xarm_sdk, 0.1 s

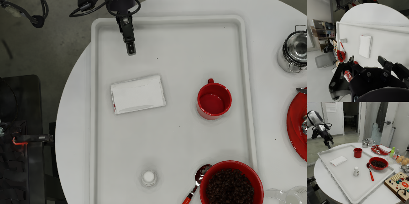R 463 269 126, 7 -70 -71, -8 70 -71, 84. Camera 467 -159 1149, 4 26 -96, 99 -13 0
arm.set_servo_cartesian([462.6, 269.2, 126.0, -135.2, -0.5, -173.9])
arm.set_gripper_position(850)

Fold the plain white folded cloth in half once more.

arm.set_servo_cartesian([461.6, 267.5, 125.1, -135.2, -0.5, -173.9])
